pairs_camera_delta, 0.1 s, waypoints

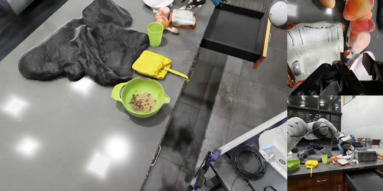R 240 -530 1052, -62 26 74, -75 -48 -46, 33. Camera 763, -1 -52 -86

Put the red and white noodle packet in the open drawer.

position x=-12 y=-10 z=+18 rotation rx=+0.1 ry=-0.2 rz=-0.3 grip=-1
